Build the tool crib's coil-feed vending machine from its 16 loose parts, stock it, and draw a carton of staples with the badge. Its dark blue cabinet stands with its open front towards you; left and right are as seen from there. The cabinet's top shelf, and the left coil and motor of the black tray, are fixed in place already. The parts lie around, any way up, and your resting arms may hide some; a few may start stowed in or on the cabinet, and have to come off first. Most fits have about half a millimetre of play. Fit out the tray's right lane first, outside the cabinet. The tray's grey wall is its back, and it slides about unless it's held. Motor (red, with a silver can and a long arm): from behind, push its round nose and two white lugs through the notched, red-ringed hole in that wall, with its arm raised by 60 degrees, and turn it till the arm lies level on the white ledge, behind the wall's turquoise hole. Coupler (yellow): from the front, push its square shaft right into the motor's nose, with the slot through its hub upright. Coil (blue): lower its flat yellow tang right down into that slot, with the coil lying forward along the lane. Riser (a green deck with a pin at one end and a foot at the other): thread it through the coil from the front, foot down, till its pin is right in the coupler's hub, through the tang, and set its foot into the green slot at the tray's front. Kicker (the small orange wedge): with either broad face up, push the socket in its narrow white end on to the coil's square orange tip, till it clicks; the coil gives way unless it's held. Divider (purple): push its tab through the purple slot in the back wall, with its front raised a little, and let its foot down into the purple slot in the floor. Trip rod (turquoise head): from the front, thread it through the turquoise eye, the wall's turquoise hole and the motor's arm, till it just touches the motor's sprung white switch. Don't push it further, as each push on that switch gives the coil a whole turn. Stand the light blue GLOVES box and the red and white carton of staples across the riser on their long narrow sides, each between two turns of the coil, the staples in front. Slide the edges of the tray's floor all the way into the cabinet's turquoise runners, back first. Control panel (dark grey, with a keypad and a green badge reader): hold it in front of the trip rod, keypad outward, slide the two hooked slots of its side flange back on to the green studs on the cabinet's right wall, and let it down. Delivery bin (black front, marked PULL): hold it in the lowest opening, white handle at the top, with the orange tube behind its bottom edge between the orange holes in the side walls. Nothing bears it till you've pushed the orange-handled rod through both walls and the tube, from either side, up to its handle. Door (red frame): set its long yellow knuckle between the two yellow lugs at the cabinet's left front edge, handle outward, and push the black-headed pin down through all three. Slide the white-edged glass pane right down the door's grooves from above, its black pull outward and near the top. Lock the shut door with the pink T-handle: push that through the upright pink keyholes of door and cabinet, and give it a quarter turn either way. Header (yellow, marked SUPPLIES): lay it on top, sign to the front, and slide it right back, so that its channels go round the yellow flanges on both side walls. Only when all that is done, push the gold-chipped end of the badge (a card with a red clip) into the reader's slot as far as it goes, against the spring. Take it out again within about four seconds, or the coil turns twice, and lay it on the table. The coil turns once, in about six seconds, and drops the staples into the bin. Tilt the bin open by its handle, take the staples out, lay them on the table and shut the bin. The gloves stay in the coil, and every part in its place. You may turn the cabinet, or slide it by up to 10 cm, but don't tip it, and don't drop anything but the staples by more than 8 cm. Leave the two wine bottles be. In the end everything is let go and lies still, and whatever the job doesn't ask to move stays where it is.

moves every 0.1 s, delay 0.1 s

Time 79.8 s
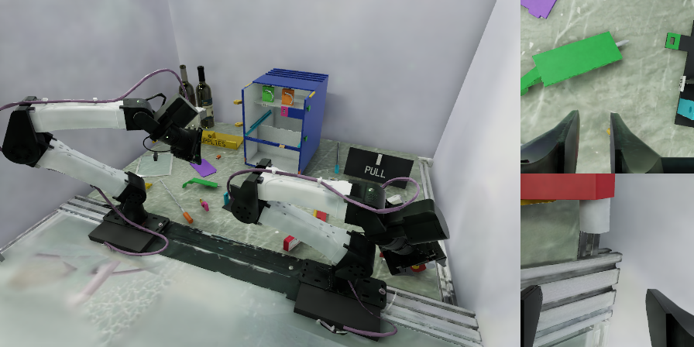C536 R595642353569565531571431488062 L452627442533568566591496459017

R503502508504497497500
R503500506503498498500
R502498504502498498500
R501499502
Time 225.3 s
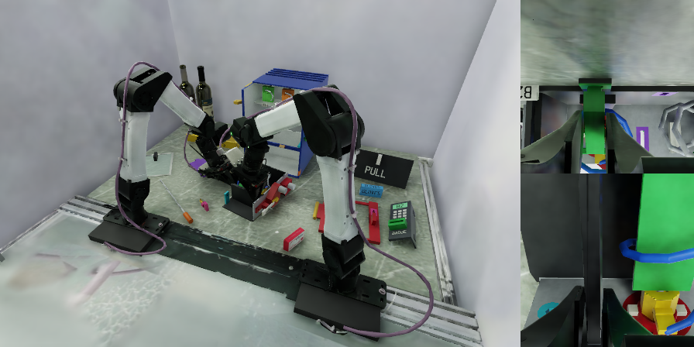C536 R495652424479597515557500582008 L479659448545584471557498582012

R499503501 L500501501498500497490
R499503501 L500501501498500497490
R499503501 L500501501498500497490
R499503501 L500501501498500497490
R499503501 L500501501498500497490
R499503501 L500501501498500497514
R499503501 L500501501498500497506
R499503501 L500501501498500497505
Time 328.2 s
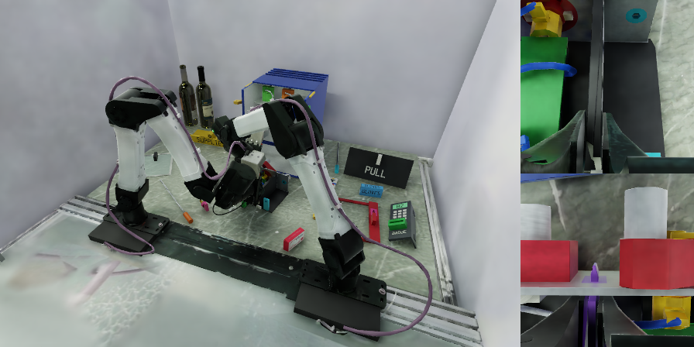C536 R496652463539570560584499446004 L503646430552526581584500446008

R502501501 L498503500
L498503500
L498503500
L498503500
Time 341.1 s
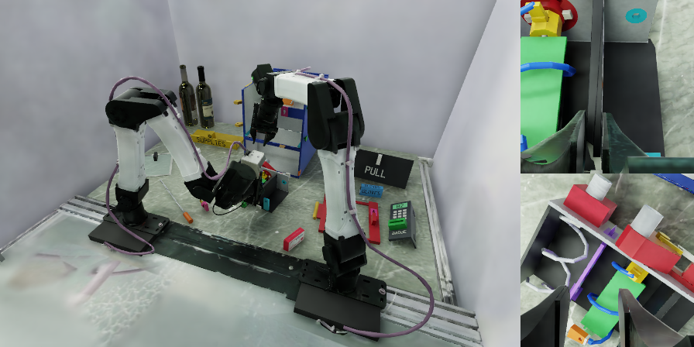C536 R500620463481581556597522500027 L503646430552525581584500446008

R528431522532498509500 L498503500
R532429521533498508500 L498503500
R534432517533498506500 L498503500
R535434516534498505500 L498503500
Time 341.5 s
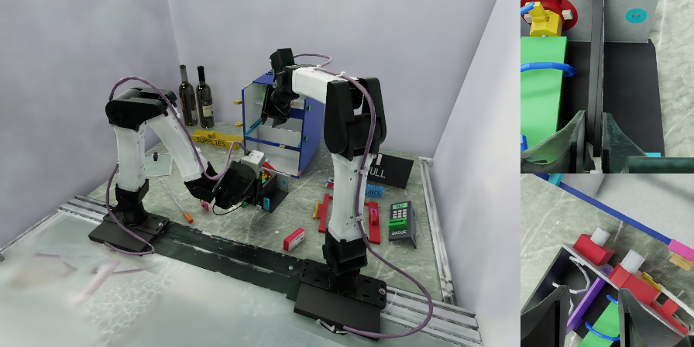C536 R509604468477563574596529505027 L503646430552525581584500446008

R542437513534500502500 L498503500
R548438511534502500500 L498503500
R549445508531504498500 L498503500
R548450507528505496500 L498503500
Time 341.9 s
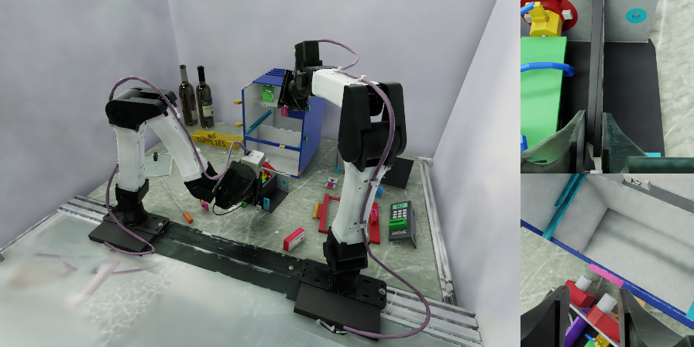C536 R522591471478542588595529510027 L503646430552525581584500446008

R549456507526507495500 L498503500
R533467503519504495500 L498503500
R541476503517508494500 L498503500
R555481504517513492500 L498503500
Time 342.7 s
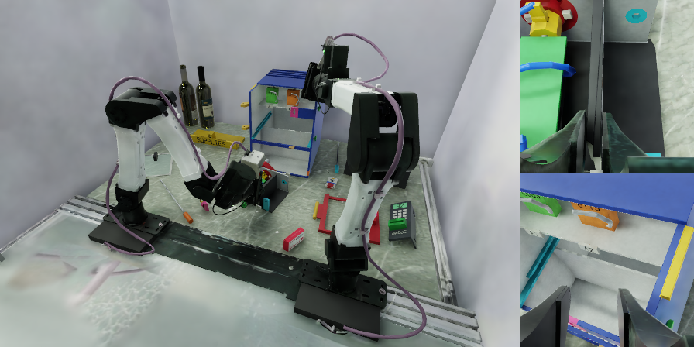C536 R540583473487518597597523509026 L503646430552525581584500446008

R549523505504514490500 L498503500
R545533505500514490500 L498503500
R545544505496514491500 L498503500
R548556506493515491500 L498503500
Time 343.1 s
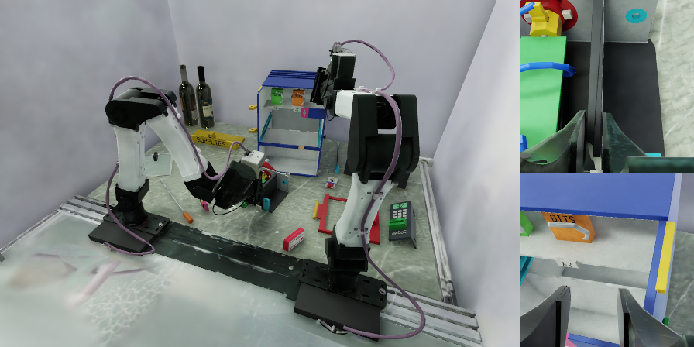C536 R547585474493512599598517505026 L503646430552525581584500446008

R545554504492514493500 L498503500
R545560502489514494500 L498503500
R544561500488514495500 L498503500
R544574499485514496500 L498503500
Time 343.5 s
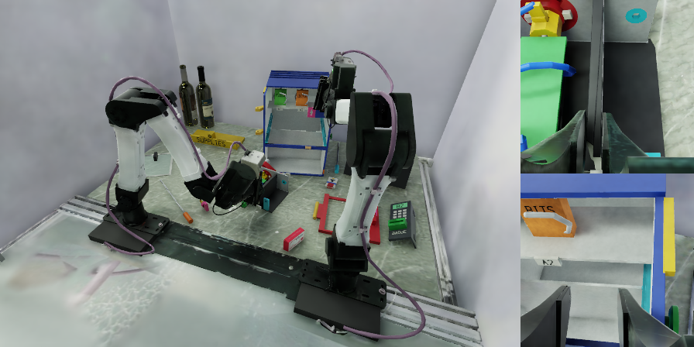C536 R552591477498511599599513501026 L503646430552525581584500446008

R540574497483513497500 L498503500
R536574493481512498500 L498503500
R531572490479511499500 L498503500
R527573488478510500500 L498503500
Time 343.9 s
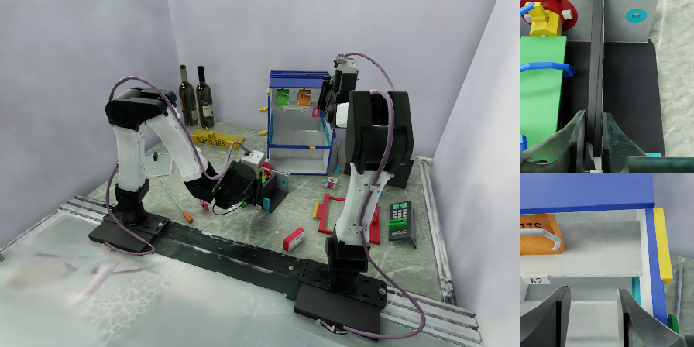C536 R556590480501504600599510498026 L503646430552525581584500446008

R527575488477510500500 L498503500
R527575488477510500500 L498503500
R527575488477510500500 L498503500
R527575488477510500500 L498503500
R527575488477510500500 L498503500
R527575488477510500500 L498503500
R527575488477510501500 L498503500
R527575488477510501500 L498503500
R527575488476510500500 L498503500
R500500500500500500500 L498503500
L498503500
R501501499 L498503500
R503502499 L498503500
R503500491 L498503500
R503499483 L498503500
R503498475 L498503500
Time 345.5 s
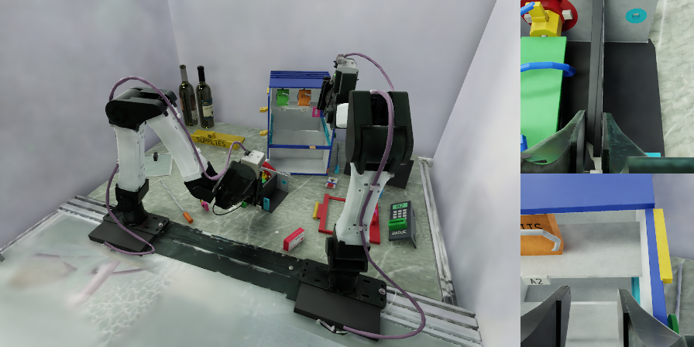C536 R556590479501504600599510498026 L503646430552525581584500446008

R503497468 L498503500
R502495466 L498503500
R502494467 L498503500
R502497464 L498503500
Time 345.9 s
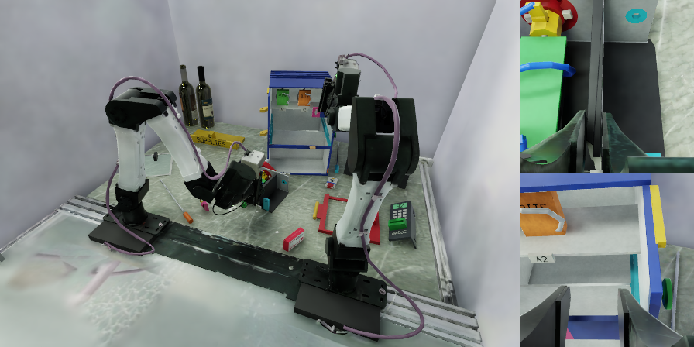C536 R555590472502505600599510498026 L503646430552525581584500446008

R502501461 L498503500
R504515462500500499500 L498503500
R506527466499500499500 L498503500
R506524478 L498503500
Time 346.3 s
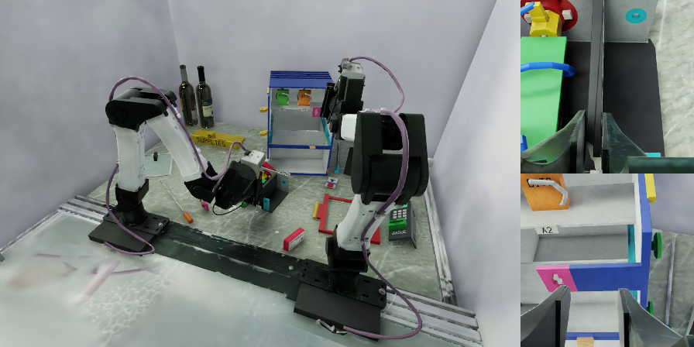C536 R555591462503506600599510497026 L503646430552525581584500446008

R506528487500500498500 L498503500
R506526492502499496500 L498503500
R505525493502499496500 L498503500
R507530494501499496500 L498503500
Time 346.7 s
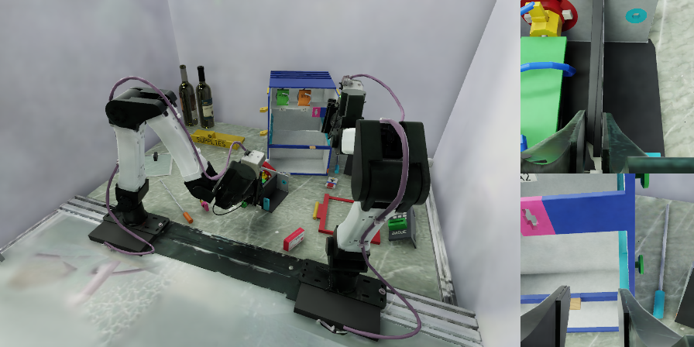C536 R557603457505512599599510494026 L503646430552525581584500446008

R507531496502499495500 L498503500
R507528496503499495500 L498503500
R507531499502499495500 L498503500
R507528504503498495500 L498503500
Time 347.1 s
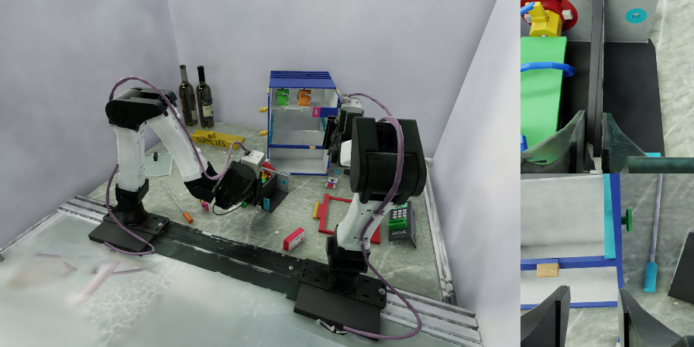C536 R559616456506517598599507492026 L503646430552525581584500446008

R507521507505498495500 L498503500
R507525507504498495500 L498503500
R506522507505498495500 L498503500
R506519508505498496500 L498503500
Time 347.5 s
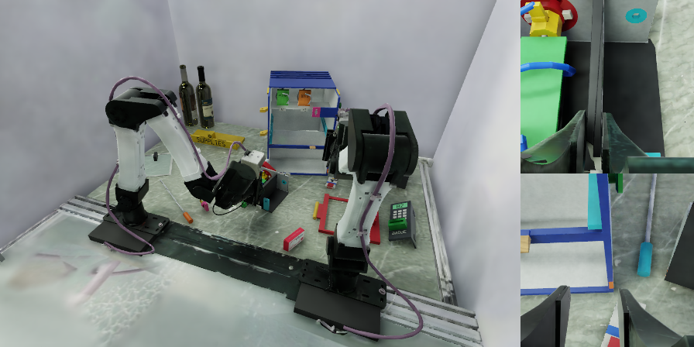C536 R561628458507521598600505492026 L503646430552525581584500446008

R505509505506498496500 L498503500
R504503503506499496500 L498503500
R503500503507498496500 L498503500
R504504502506498497500 L498503500
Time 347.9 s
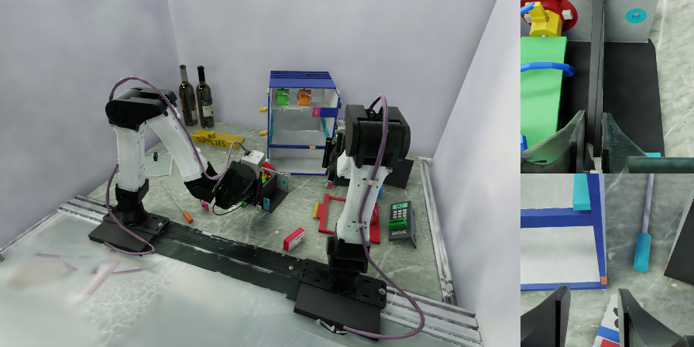C536 R563635460508521597600503492026 L503646430552525581584500446008

R503507501504499497500 L498503500
R503504500504499497500 L498503500
R503500500504499497500 L498503500
R503500500504499497500 L498503500
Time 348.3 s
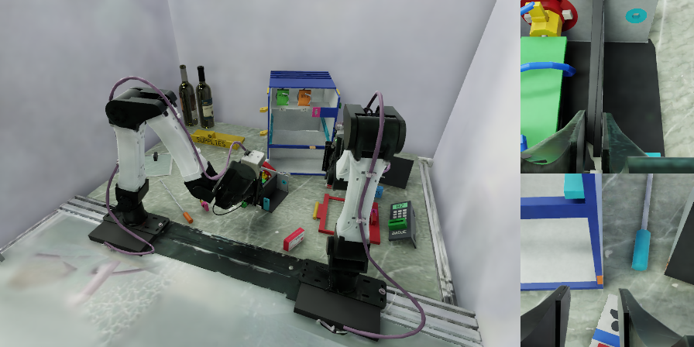C536 R563639461508521597600502492026 L503646430552525581584500446008

R503501499504499497500 L498503500
R504502500504499498500 L498503500
R503499499504499498500 L498503500
R503495498504499498500 L498503500
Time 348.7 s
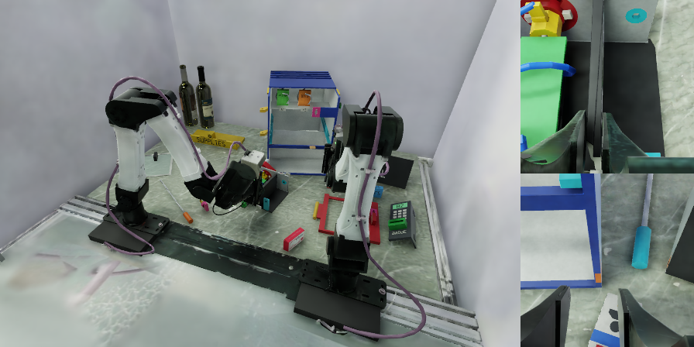C536 R563642462508522597600501492026 L503646430552525581584500446008

R502492498504499498500 L498503500
R502491498504499498500 L498503500
R502492498504499498500 L498503500
R502491498504499498500 L498503500
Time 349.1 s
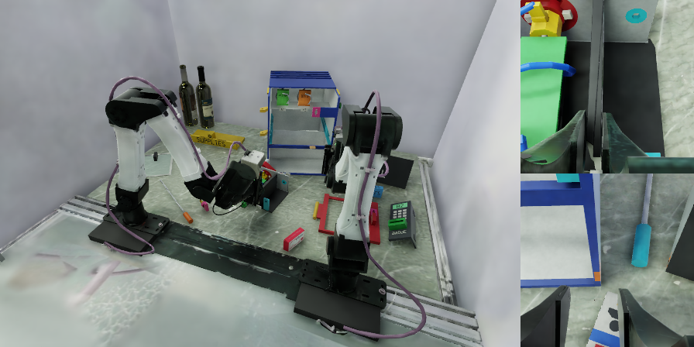C536 R564643462508522597600501492026 L503646430552525581584500446008

R502492498504499498500 L498503500
R501494498503499499500 L498503500
R499495499 L498503500
R499495500 L498503500
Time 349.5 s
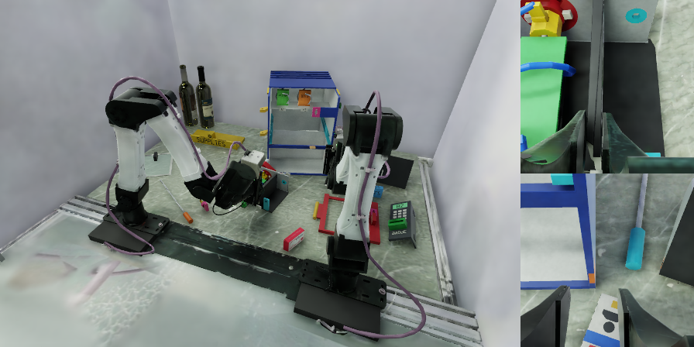C536 R564642461508519598600500492026 L503646430552525581584500446008

R499497500 L498503500
R499498500 L498503500
L498503500
L498503500
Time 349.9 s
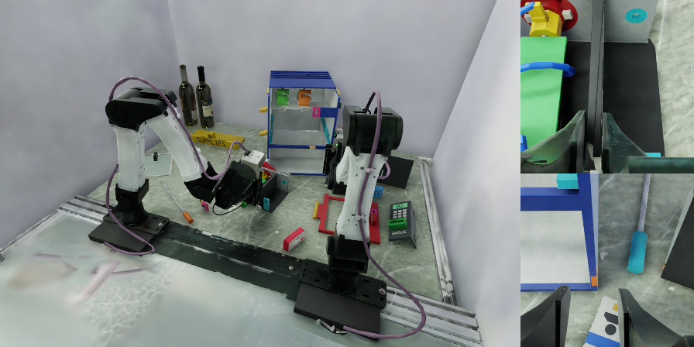C536 R564641461507518598600500493026 L503646430552525581584500446008

L498503500
L498503500
L498503500
L498503500
R500501506 L498503500
R500502512 L498503500
R500502518500499500500 L498503500
R501502523 L498503500
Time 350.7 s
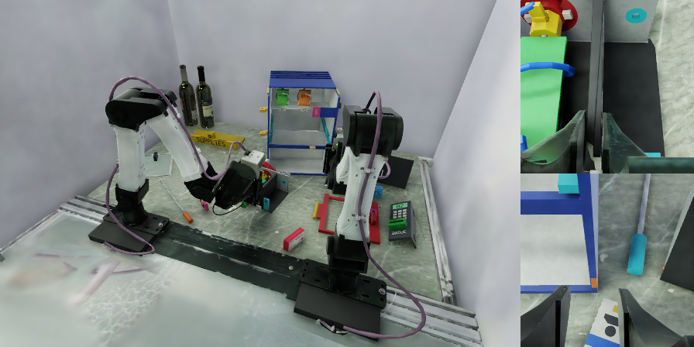C536 R564640462507517598600500493026 L503646430552525581584500446008

R502505524 L498503500
R500506522 L498503500
R500507519 L498503500
R499508514 L498503500
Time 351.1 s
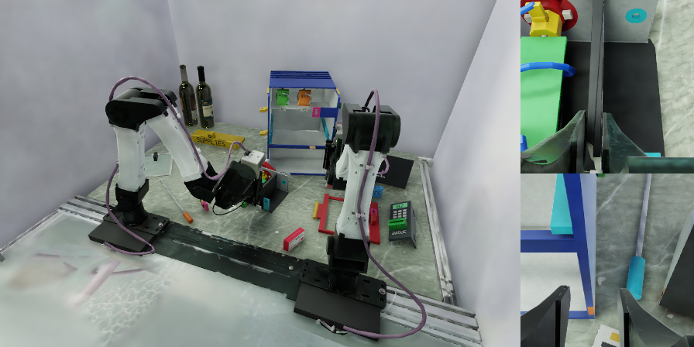C536 R565639468507515599600500493026 L503646430552525581584500446008

R498509512 L498503500
R498510513 L498503500
R498510515498499501500 L498503500
R497510516 L498503500
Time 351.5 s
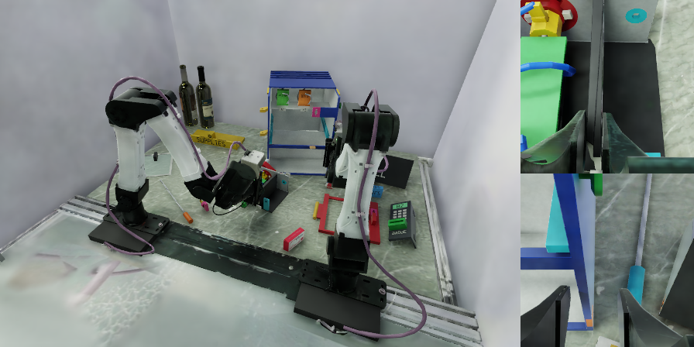C536 R565639470507515599600500493026 L503646430552525581584500446008

R497509513 L498503500
R497507510 L498503500
R496506508 L498503500
R496506507 L498503500
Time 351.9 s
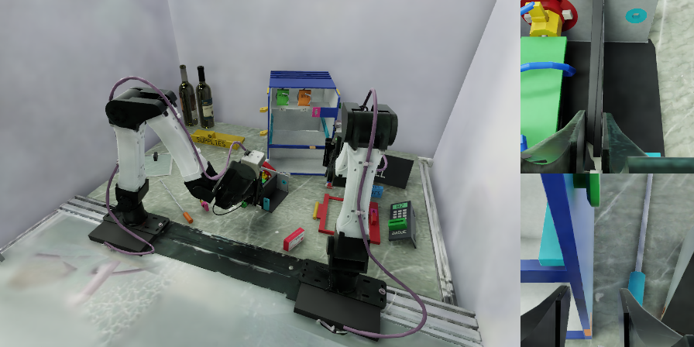C536 R566640472507515599600500493026 L503646430552525581584500446008

R496506507 L498503500
R496506507 L498503500
R496506506 L498503500
R496506503 L498503500
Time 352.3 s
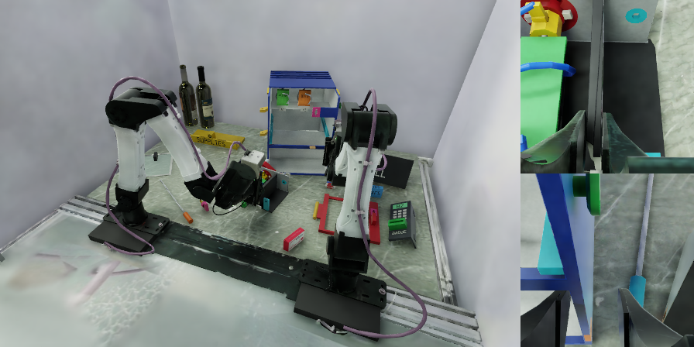C536 R566640473507515599600500493026 L503646430552525581584500446008

R498504501 L498503500
L498503500
L498503500
L498503500
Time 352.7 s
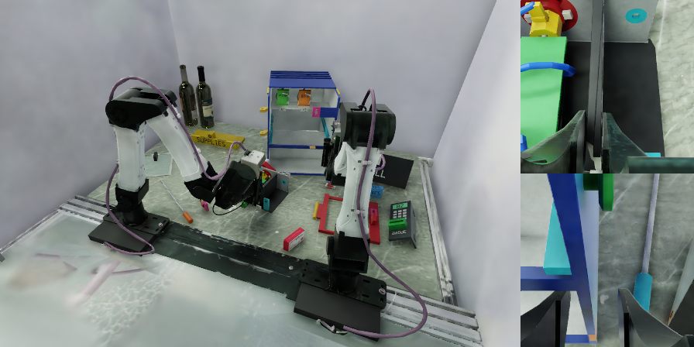C536 R565642473506517598600500494026 L503646430552525581584500446008

R500500500500500500474 L498503500
R500500500500500500474 L498503500
R500500500500500500484 L498503500
R503500500 L498503500
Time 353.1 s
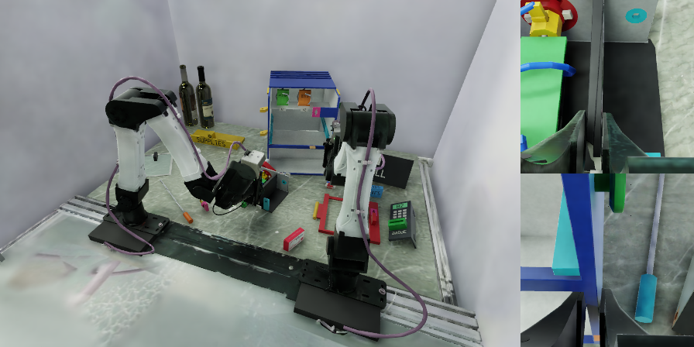C536 R564642474505517598600500495006 L503646430552525581584500446008

R503500500500501500495 L498503500
R503500500500501500495 L498503500
R503500500 L498503500
R503500500 L498503500
R503500500 L498503500
R503500500 L498503500
R503500500 L498503500
R503500500 L498503500
R503500500 L498503500
R503500500 L498503500
R498500499500503500495 L498503500
R494500497500505500495 L498503500
R489500496500507500495 L498503500
R484500495500508500495 L498503500
R481500494500508500495 L498503500
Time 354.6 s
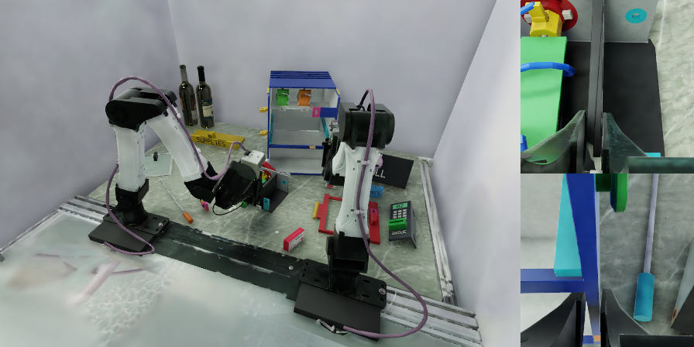C536 R564642474510517598599499490007 L503646430552525581584500446008

R476500492500506501494 L498503500
R473500491500504501494 L498503500
R470500491500503501494 L498503500
R469500491500502501493 L498503500
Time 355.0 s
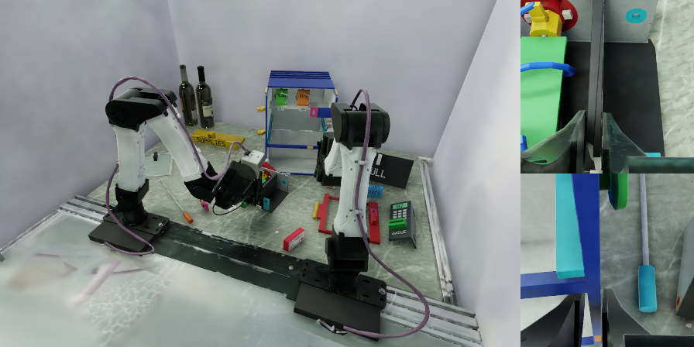C536 R562642473521517596598499479008 L503646430552525581584500446008

R469500491500502500493 L498503500
R469500492500502500493 L498503500
R469499492500501500493 L498503500
R470499493500501500493 L498503500
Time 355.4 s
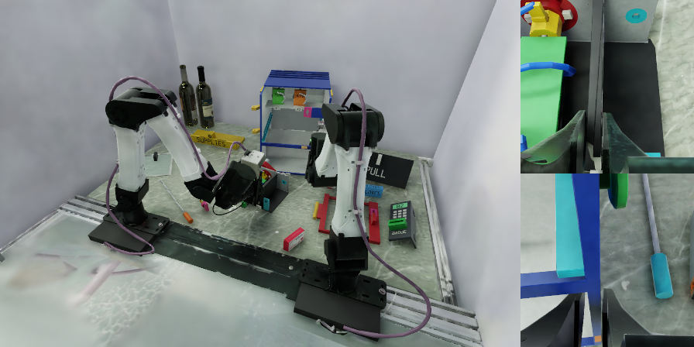C536 R557642472528516595596499472008 L503646430552525581584500446008

R470499494499502500493 L498503500
R471499495499502500494 L498503500
R473499495499503500494 L498503500
R476499496500503500494 L498503500
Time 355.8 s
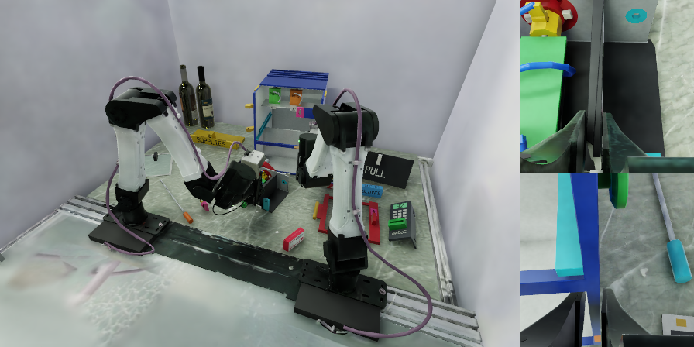C536 R550642470533516593594499467007 L503646430552525581584500446008

R479499497500503500494 L498503500
R482499497500503500494 L498503500
R484499498500503500494 L498503500
R485498498500503500495 L498503500
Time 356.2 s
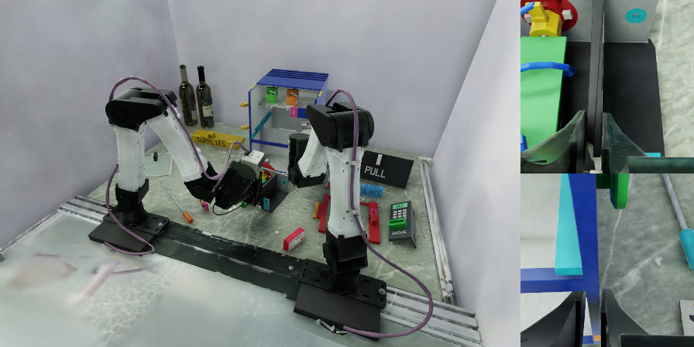C536 R545642469536517592593499463007 L503646430552525581584500446008

R485499498500504500495 L498503500
R486499498 L498503500
R489498499 L498503500
R492498499 L498503500
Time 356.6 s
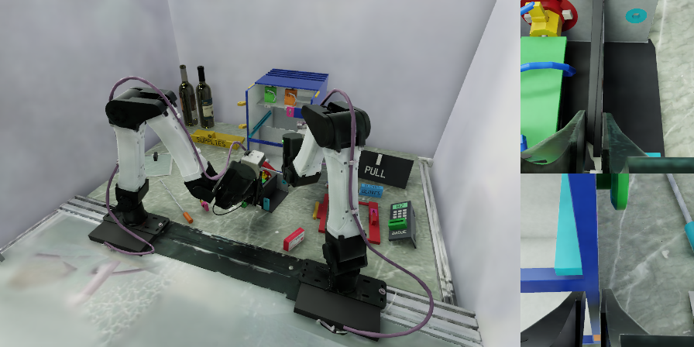C536 R543642469539517590592499460007 L503646430552525581584500446008

R494498499 L498503500
R494498499 L498503500
R494498499 L498503500
R494499499 L498503500
R494498499 L498503500
R495499499 L498503500
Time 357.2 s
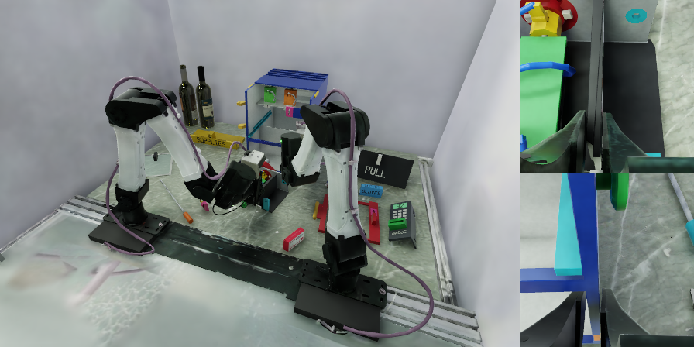C536 R542642469540517590591499459007 L503646430552525581584500446008

R497499499 L498503500
R497499500 L498503500
R497499500 L498503500
R498499500500499500518 L498503500
R499499500500500500518 L498503500
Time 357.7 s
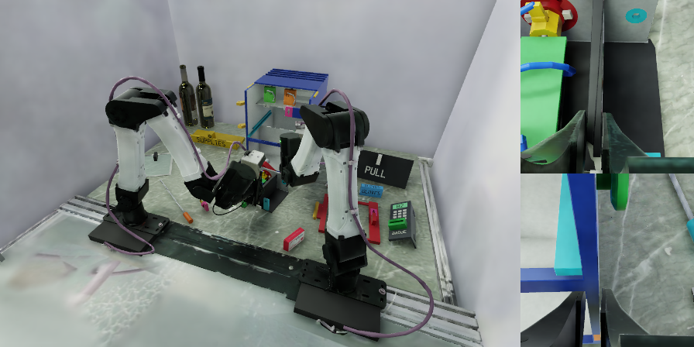C536 R542642469540517590591499459007 L503646430552525581584500446008

R500499500500500500516 L498503500
R506499500 L498503500
R508500500 L498503500
R508500500 L498503500
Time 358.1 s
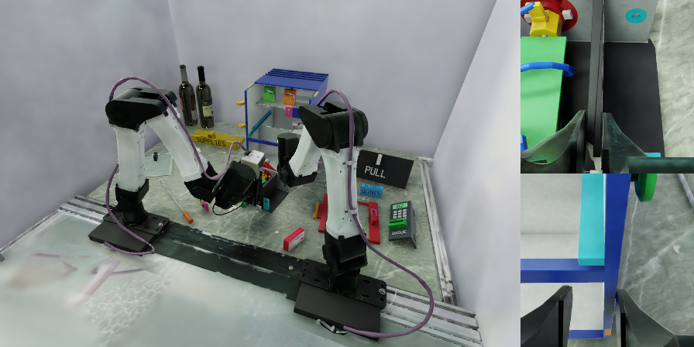C536 R539642469539517591592499461024 L503646430552525581584500446008

R508500500 L498503500
R508500500 L498503500
R508500500 L498503500
R506500500 L498503500
R505500500 L498503500
R504500500 L498503500
L498503500
L498503500
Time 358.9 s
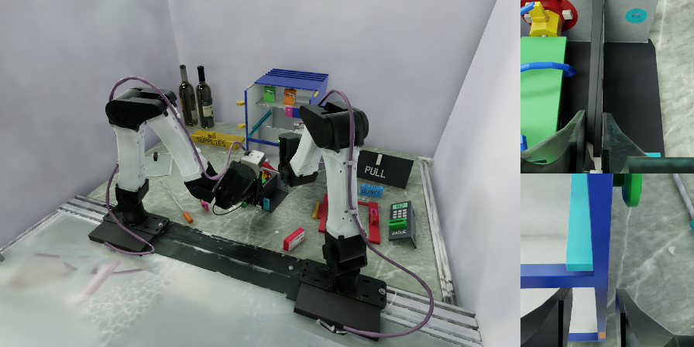C536 R541642469540517590592499460024 L503646430552525581584500446008

L498503500
L498503500
R495498490 L498503500
R489496481501499499500 L498503500
R492493473 L498503500
R496490469 L498503500
R505487470 L498503500
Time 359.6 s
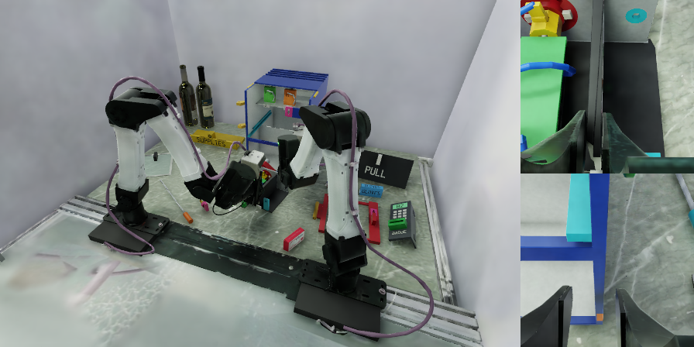C536 R539642465538518591592498461024 L503646430552525581584500446008

R513487470501501500500 L498503500
R514498463497500502500 L498503500
R514507458494498503500 L498503500
R510513464493498503500 L498503500
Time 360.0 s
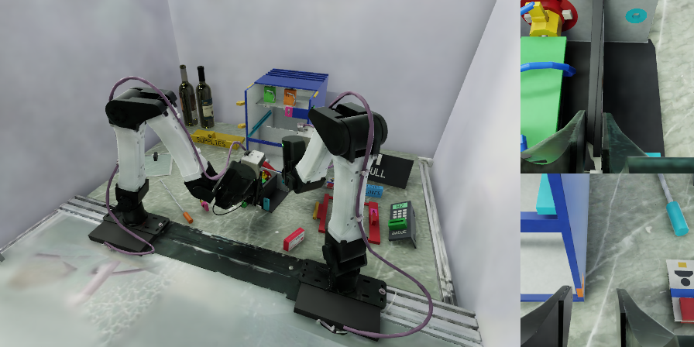C536 R542637456537517591593500462024 L503646430552525581584500446008

R519523474489496504500 L498503500
R527529484485494505500 L498503500
R531532488484493505500 L498503500
R529531497484492505500 L498503500
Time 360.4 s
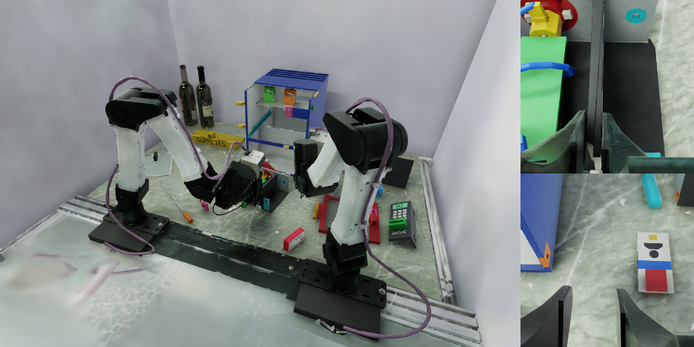C536 R550640449536526590593501463024 L503646430552525581584500446008

R522530507485489506500 L498503500
R522529514486489505500 L498503500
R522524524488489504500 L498503500
R518519530490489503500 L498503500
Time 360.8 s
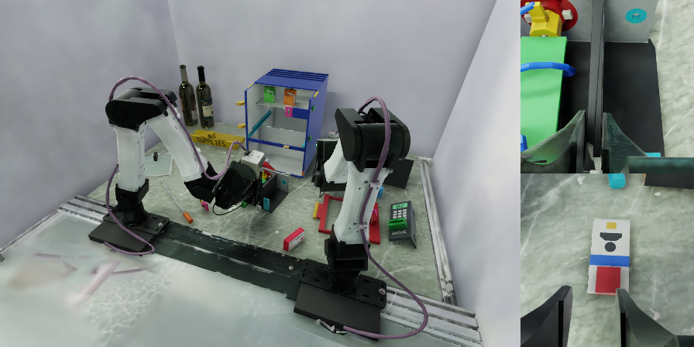C536 R562648451532539586594502465024 L503646430552525581584500446008

R515516530491489503500 L498503500
R509512522493491501500 L498503500
R506511518494492501500 L498503500
R504511516495493500500 L498503500
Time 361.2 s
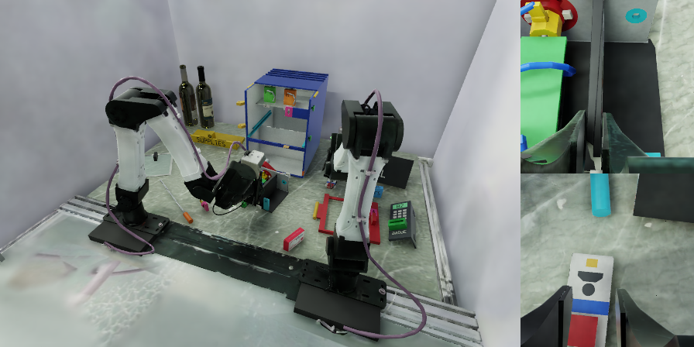C536 R569651459525546585595504469024 L503646430552525581584500446008

R505510518496494500500 L498503500
R507508516497496499500 L498503500
R505507513497496499500 L498503500
R504506511497497499500 L498503500
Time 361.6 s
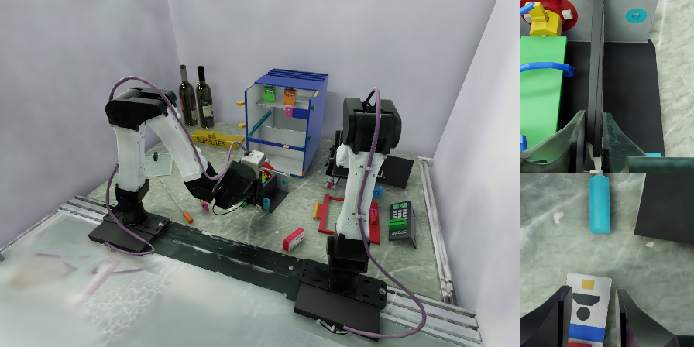C536 R571653464522549584596504472024 L503646430552525581584500446008

R504505511498497499500 L498503500
R504506510498497499500 L498503500
R504506509498497499500 L498503500
R504506509498497499500 L498503500
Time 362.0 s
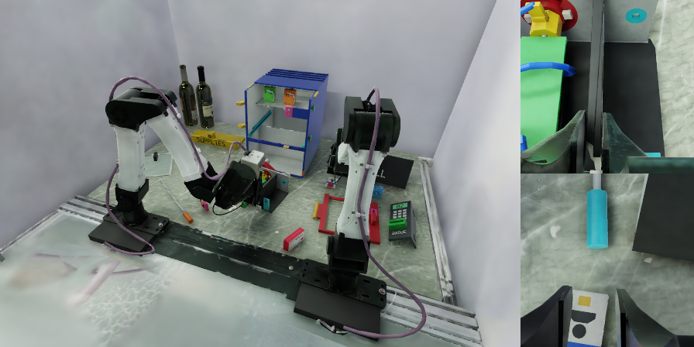C536 R572653466521550584596505473024 L503646430552525581584500446008

R502505507498498499500 L498503500
R501504505499498498500 L498503500
R500504503 L498503500
R500504502 L498503500
